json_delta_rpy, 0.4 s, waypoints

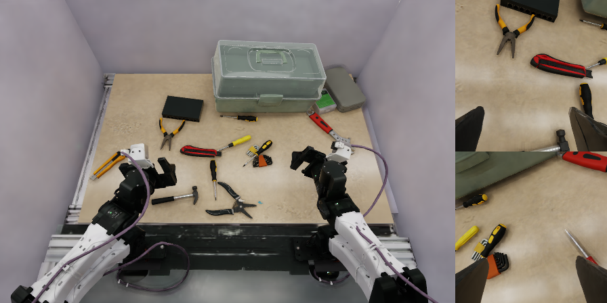R 278 -265 131, 95 0 -32, -14 -90 -40, 92. L 227 232 153, 93 -7 -37, 3 -97 25, 92. Camera -159 14 975, 48 -1 -88, 0 -100 1

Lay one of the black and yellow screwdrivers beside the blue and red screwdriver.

{"left": {"position": {"x": 30.6, "y": -29.3, "z": -6.4}, "rotation": {"roll": 9.3, "pitch": 1.4, "yaw": -7.4}}}
